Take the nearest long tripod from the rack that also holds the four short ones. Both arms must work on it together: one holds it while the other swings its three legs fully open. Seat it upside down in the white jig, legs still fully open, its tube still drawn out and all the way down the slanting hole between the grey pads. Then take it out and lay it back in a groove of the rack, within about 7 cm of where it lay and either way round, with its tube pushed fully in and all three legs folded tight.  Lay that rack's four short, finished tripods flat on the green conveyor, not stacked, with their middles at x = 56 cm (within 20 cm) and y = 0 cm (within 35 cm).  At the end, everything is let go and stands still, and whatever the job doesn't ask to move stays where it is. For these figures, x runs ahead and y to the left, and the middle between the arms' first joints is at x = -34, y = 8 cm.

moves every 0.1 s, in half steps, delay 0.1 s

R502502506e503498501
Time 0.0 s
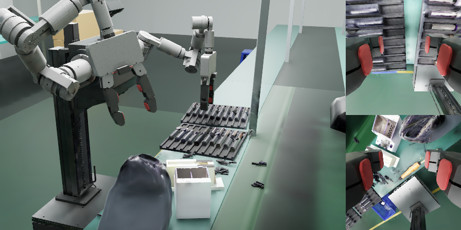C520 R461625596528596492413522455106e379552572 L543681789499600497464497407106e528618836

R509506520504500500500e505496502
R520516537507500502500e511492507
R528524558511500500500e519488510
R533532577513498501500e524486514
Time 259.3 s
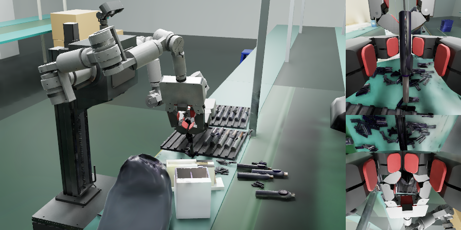C520 R511672668512593535404502528002e442578590 L513674675479515404403512523011e480677815

L500502496
L499502496
L499502496
L500500494
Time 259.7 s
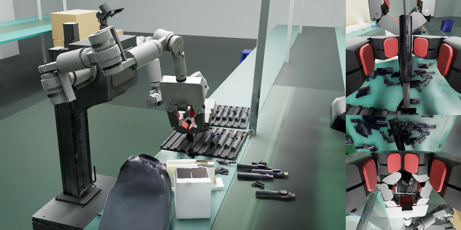C520 R511672668512593535404502528002e442578590 L513673674479515403403512523002e480677815

L498500494
L498502494
L498502494
L500500496
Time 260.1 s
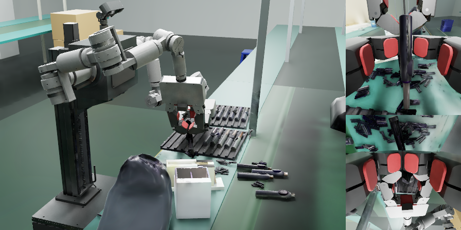C520 R511672668512593535404502528002e442578590 L513674673479515403404512523002e480677814

L500502496
hold
hold
hold
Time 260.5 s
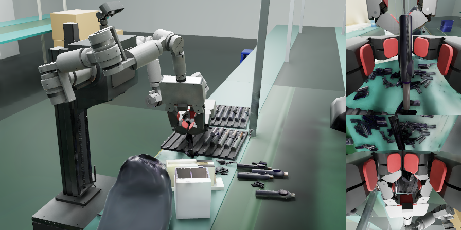C520 R511672668512593535404502528002e442578590 L513674672479515403403512523002e480677814

hold
R498494494
R496488489
R494484483
R493482481
R492480479
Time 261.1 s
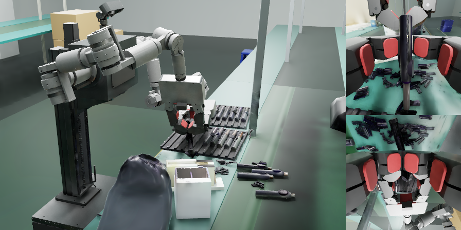C520 R511670666512593535404501528002e441577589 L513674672479515403403512523002e480677814

R494486485
R496488484500502500540 L501498502
R496484482500502500540 L501494502
R492482479500500500540 L500494500
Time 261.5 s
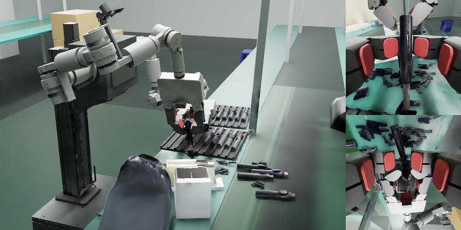C520 R510667663512593535404501528018e439576587 L513674672479515403403512523002e480677814

R492482479500500500540 L500494500
R494486485500500500540 L501494502
R494486485500500500529 L501492504
R494486483500500500515 L501490504
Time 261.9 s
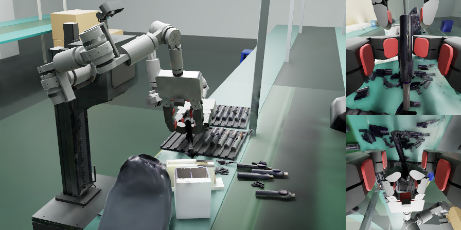C520 R508663659512593535404501528098e437574585 L513673672479515403403511523002e481677814

R496486482 L501488504
R496488482 L501490504
R494488485 L501490502
R497492491 L501492502
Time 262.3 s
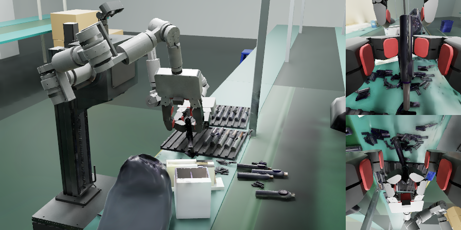C520 R507660655512593535404501529106e435573583 L513671673479515403403511523002e481676814

R495490487 L503486508
R493486481 L504478511
R495484481 L504476511
R496490489 L503484508
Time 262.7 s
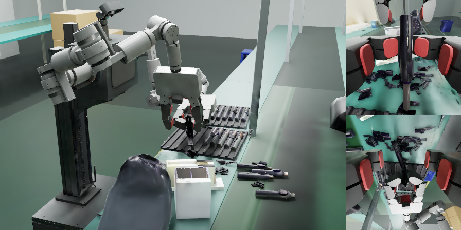C520 R506658652512593535404501529106e434572582 L513669674478515404403511523002e482676815

R498496494 L502492506
L501494504
R499500498 L501494504
R499498498 L501494504
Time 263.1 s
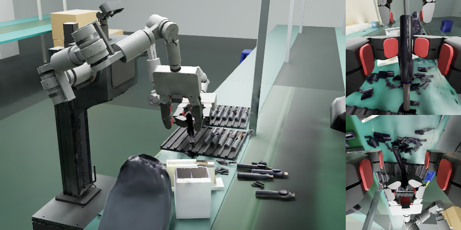C520 R506657651512593535404501529106e433572582 L514666676479515403403512523002e483676815

L501496504
R499500498 L501494502
R499498496 L501496502
R499498496 L501494504
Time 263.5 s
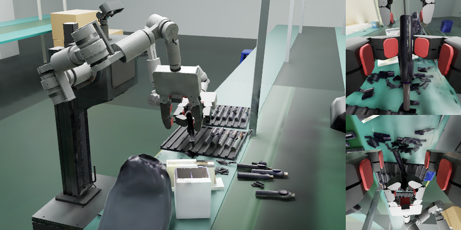C520 R506657651512593535404501529106e433572582 L514665676479515403403512523002e484675815

L500494504
R499498498 L499496503
L501494502
L501494504
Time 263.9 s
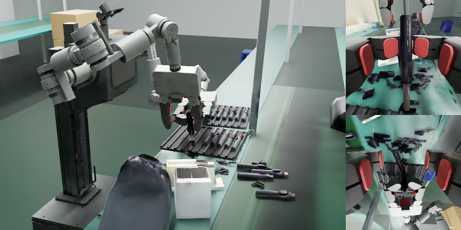C520 R505656650512593535404501529106e433572581 L514665677479515404403512523002e484675816

R499498498 L501496504
hold
hold
hold
